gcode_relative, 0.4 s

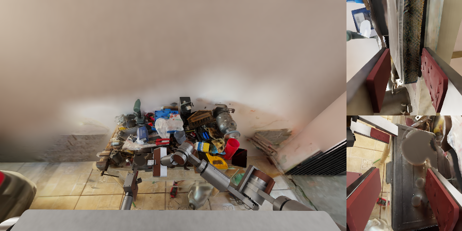R 404 150 142, 27 59 -76, 93 5 36, 39. L 401 266 38, 96 4 -28, -28 -2 -96, 27. Base. Camera 61 0 881, 73 1 -68, 0 -100 -1

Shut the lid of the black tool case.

T1 G91 G1 X0.0 Y0.0 Z0.0 A0.0 B0.0 C0.0 S40.2
T2 G91 G1 X-11.6 Y-0.9 Z3.0 A0.0 B-0.6 C0.0 S31.3
